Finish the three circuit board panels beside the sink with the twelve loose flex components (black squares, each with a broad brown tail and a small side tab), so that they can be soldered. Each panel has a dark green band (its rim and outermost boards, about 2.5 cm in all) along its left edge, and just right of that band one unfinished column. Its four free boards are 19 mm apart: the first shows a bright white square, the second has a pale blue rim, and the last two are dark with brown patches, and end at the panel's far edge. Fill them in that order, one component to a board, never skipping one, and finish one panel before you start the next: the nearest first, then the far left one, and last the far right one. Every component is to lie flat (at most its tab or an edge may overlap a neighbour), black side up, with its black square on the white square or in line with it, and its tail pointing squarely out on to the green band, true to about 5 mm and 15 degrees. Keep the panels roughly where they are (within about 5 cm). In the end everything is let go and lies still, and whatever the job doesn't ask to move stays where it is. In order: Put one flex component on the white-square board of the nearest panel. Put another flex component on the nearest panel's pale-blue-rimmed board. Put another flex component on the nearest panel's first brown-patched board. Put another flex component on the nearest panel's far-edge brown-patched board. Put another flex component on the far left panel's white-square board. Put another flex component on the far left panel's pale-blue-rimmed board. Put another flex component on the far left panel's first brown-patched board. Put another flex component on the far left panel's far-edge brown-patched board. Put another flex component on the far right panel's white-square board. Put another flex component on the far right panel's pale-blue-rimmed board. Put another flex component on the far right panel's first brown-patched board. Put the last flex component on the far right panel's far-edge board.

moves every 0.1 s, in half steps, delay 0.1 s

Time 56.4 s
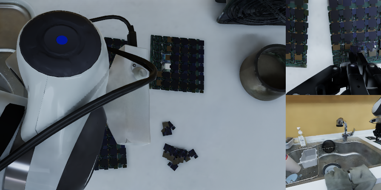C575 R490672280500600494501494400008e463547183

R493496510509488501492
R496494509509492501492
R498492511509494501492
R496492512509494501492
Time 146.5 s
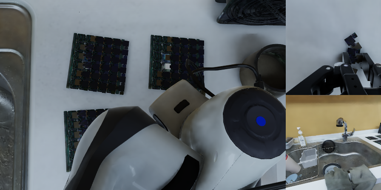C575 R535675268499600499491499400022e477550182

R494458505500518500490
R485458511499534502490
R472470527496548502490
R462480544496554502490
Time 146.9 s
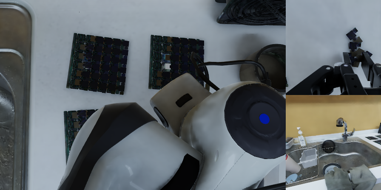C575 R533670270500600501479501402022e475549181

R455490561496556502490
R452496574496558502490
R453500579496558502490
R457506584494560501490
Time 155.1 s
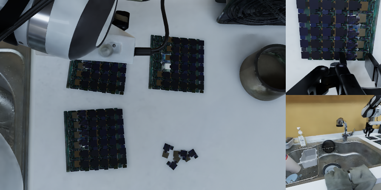C575 R494672324499600502401499510032e462575210

R529466462497548501500
R538476441496554502500
R545484424495558504500
R548486416497560505500
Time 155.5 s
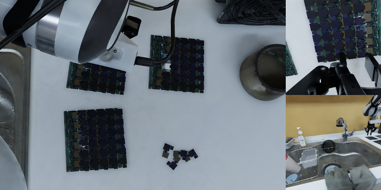C575 R502670319502600501405501532032e462572208

R547486414501560506500
R546486413503562507500
R544486411503562507500
R543486413503562507500
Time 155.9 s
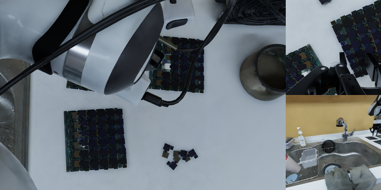C575 R512670308503600500418502557032e463566204

R542488415503562507500
R542488417503562507500
R542488417505562506500
R544488419505562506500
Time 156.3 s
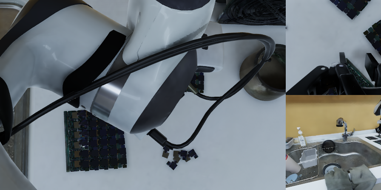C575 R522670297503600499437502578032e464561200

R543486420505562506500
R543486420505562506500
R543486423505562506500
R543486423505562506500
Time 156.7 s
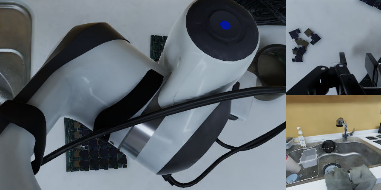C575 R532669285503600499461502592032e465557196

R540488428505560506500
R534488436505554506500
R526488448505546506500
R518490459505542506500
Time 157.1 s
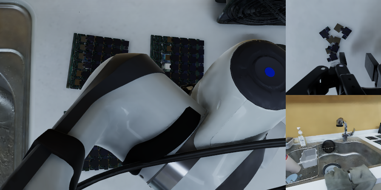C575 R541669275503600499485502599032e467555193

R512492469507540505500
R507494476507536505500
R502494480507532505500
R499492484505528506500
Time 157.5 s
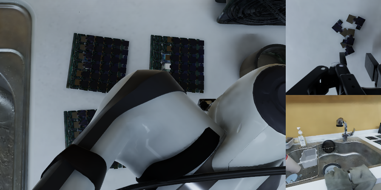C575 R544670270503600499500501600032e467554192

R497492486505530506500
R498494489507532505500
R498498489507536505500
R497500491505534503500
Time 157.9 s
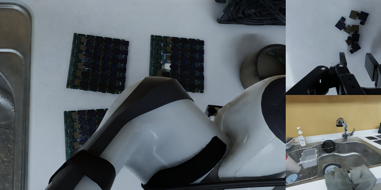C575 R546671268503600499511501599032e468554192

R495496494504526505500
R491494499505518503500
R492492502505512503500
R491492503505510503500
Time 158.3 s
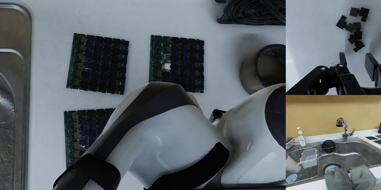C575 R546672267503600499518501598032e468554192

R491492503504510505500
R491492503504510505500
R492492502502508504500
R491494499
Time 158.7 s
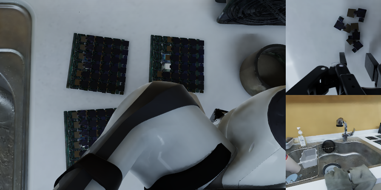C575 R546671268502600500522499598032e467554192

R492494497
R492496497
R495496497
R496496495
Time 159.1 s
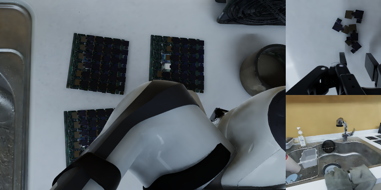C575 R546671268502600501523499597032e467554192

R496498495
R497498498
hold
hold
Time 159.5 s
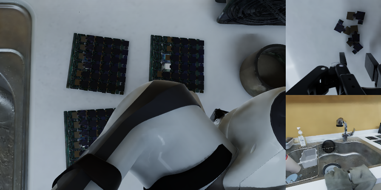C575 R545670268501600500523500597032e467554192

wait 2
R502502501501484498500
R501502503501470498500
R501504506501456498500
R503506507501450498500
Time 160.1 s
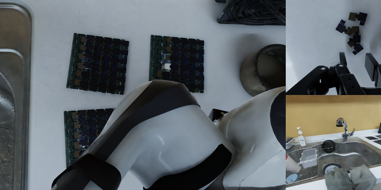C575 R544671268500600500513500599032e467554192

R507508507501448498500
R512508508501448498500
R515506510502446497500
R516504511501446496500
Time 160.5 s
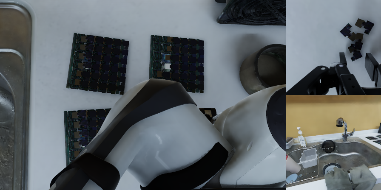C575 R543672268498600501489499599032e468554191

R520500514502446494500
R519500515502446494500
R520502514502446494500
R521506512502446494500
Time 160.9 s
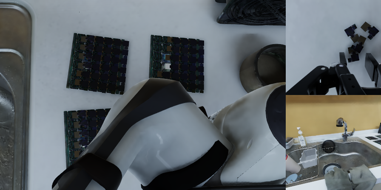C575 R542672269497600501464499593032e469554191

R522512510502460494500
R523516509502474494500
R525516510503486492500
R525518510501490491500
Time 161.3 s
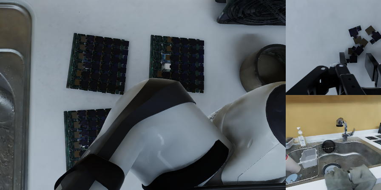C575 R542673270497600501451498587032e470554191

R523520509501492491500
R523522509500494493500
R524522507500494493500
R524520507500494493500
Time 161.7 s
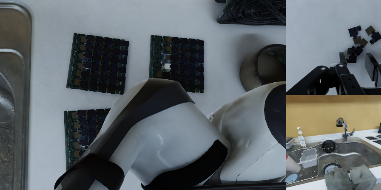C575 R541674270497600501451498587032e470554191

R526518508501494491500
R526518508501494491500
R526516508501494491500
R520514506500496493500
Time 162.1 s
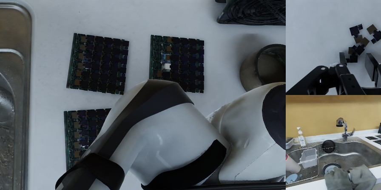C575 R543675270498600501449498586032e471555192

R514510505
R508504506
R505500503
R503500502
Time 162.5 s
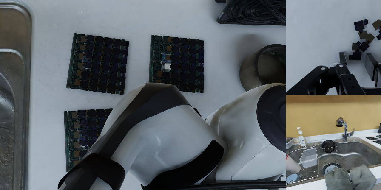C575 R544676270500600501448499586032e471556192

hold
hold
hold
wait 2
R498500499499500502470
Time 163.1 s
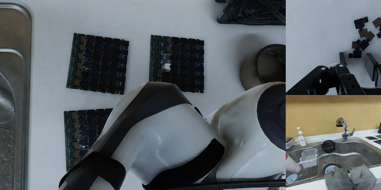C575 R545676271501600501448499586032e471556192

R498500499499500502470
R498500499499500502473
R498502496499500502482
R498502496499500502486
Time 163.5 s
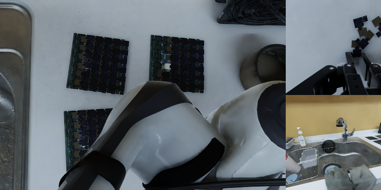C575 R545676271501600501448499586015e472556192

R498502496499500502486
R498502496499500502486
R498502496
R498502496
R498502496
R497502498
R497502498
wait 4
R500500500
R503500502
R507500505
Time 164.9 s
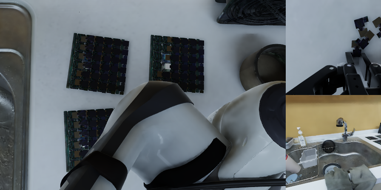C575 R545676271500600501448499586015e472556192

R512500508
R515498510
R518498512
R520494514
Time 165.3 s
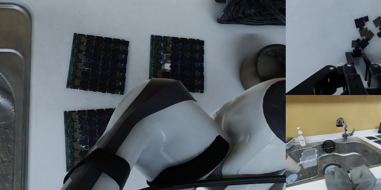C575 R545676271499600500448500585015e472557193

R519490515
R514478515
R513466514
R503454527504512498490
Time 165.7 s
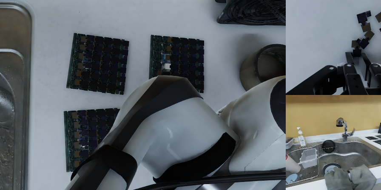C575 R547675271499600499448500586015e473557193

R498446538504524498490
R488452563504534498490
R478460585502538497490
R481474574502530497490
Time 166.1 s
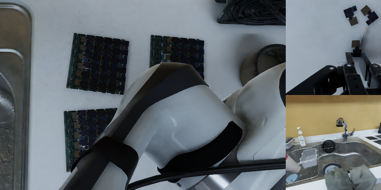C575 R546670276499600500459500591015e473558195

R478484585502528497490
R479490590502530497490
R483488588504528498490
R478486599505530496490
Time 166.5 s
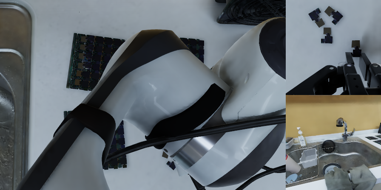C575 R542670286499600499470501595015e472563199

R476486602504530498490
R476484598504530498490
R480486593506530499490
R484486584507528497490
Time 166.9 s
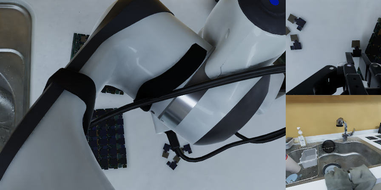C575 R538670297500600498482502598015e471569204

R487484571506526499490
R488484563506522499490
R492482550506516499490
R493484546506518499490
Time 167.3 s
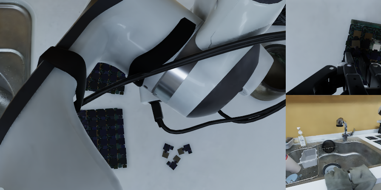C575 R536671303500600499491501600015e472574207

R493486542506520499490
R494488540506522499490
R496490538506522499490
R496488534506518499490
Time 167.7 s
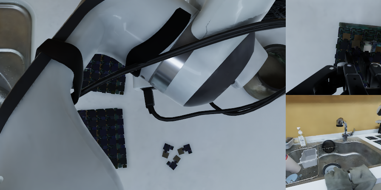C575 R535672306500600498499502600015e472577209

R497488529506514499490
R497488525506510499490
R499486523506508499490
R500482522507506497490
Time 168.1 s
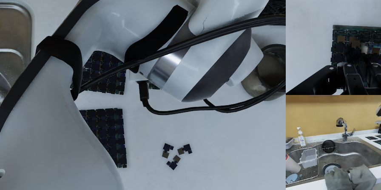C575 R535673307500600498503502600015e472579210

R500480522507506497490
R498478520507506497490
R498478520507506497490
R498478520507506497490
R498482518506504499490
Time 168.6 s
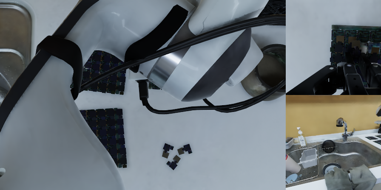C575 R535673308500600499504501600015e472579210

R498488513
R500494507
hold
hold
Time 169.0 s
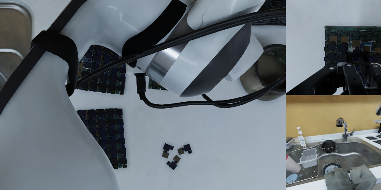C575 R535671310500600501505499600015e472579210

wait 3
R500508500
R500514500
R500518500
R499516502
R501514503
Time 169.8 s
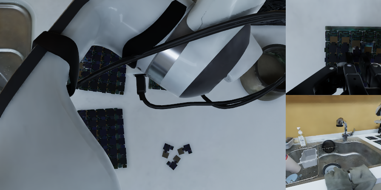C575 R535672309500600500505500600015e472580210

R502510504
R502508504
R501506506
R501506506
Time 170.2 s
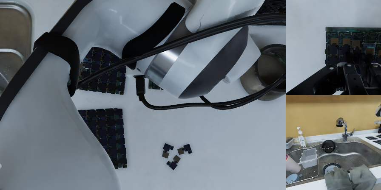C575 R535674309500600500506500600015e472580211

R501504506
R501504506
R501504506
R501502503
hold
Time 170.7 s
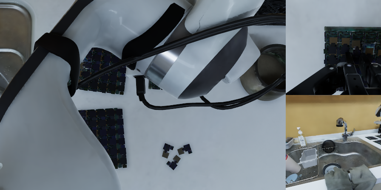C575 R535674310501600501506499600015e472580211

hold
hold
hold
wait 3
R499500497500500500515
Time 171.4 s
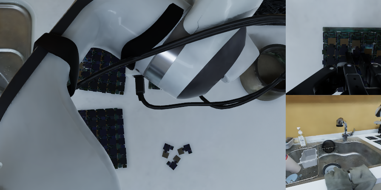C575 R535674310501600501505499600015e472580211

R499500497500500500515
R499498497500500500515
R498498499500500500507
hold
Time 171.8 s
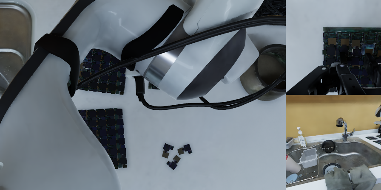C575 R535675310501600501506499600030e472580211

R498496499
R498496499
R499496497
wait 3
R498494499
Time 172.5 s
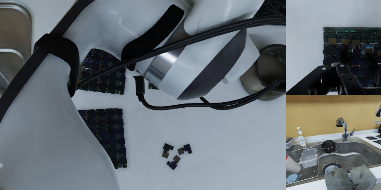C575 R535674310500600501506499600030e472580210

R500486500
R500476500
R501468498
R502468480498490499500
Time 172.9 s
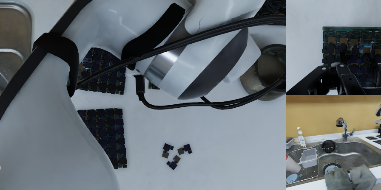C575 R535672311501600502506498600030e471578210

R506470460496482499500
R510480429496478499500
R516488409496476499500
R517494405497478498500
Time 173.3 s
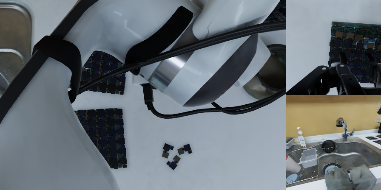C575 R536668305500600503497497600030e471573207

R517496398497480498500
R515496394497480498500
R516496392497480498500
R514494410498484496500
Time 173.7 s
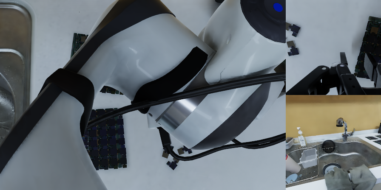C575 R539669292499600502487498599030e470564201

R514496420498486496500
R513498429498486496500
R514500437498486496500
R516500445498486496500
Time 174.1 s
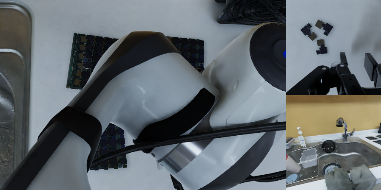C575 R539669282499600502480498598030e469558196

R517498454498488496500
R518496466498492496500
R518496474498492496500
R519498476499490494500
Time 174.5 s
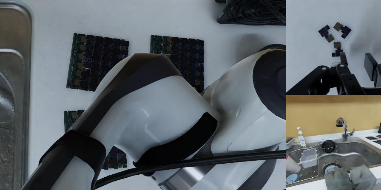C575 R539670277498600502475498597030e469555193

R519500476499490494500
R520502475499488494500
R520502475498488496500
R519500479498492496500
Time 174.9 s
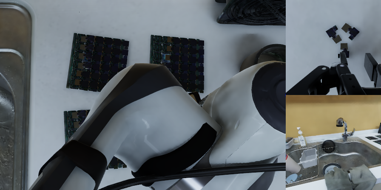C575 R540671274498600502470498595030e469554192

R519498486498494496500
R518494491498496496500
R518494495
R518494495
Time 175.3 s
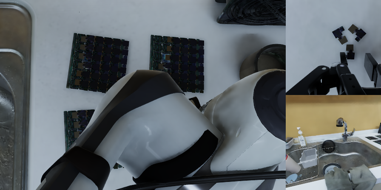C575 R540671273498600502468498595030e469554191

R518494495
R515494496
R511496498
R506498502
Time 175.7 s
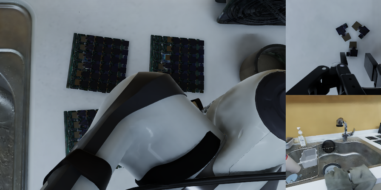C575 R541671272500600501467499594030e469554191

R505498503
R502500504
R502500504
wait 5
R498512499498502499500
R498518499498504499500
R497522498
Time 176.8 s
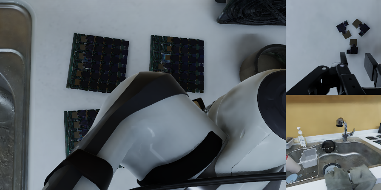C575 R542671272500600501467499594030e469554191

R498524499
R497522501
R497520501
R496518502
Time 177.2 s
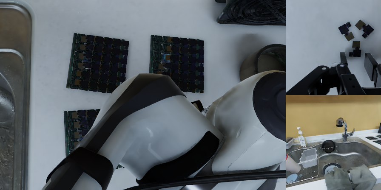C575 R542673272500600500467500595030e469555192

R496516502
R495514504
R493512503
R493510503
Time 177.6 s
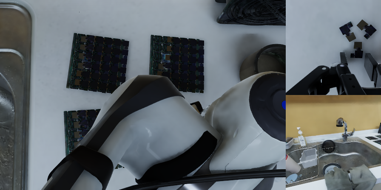C575 R542675272501600499467501594030e470556193

R493510503
R493510503
R493508503
R493508503
R493508503
R493506503
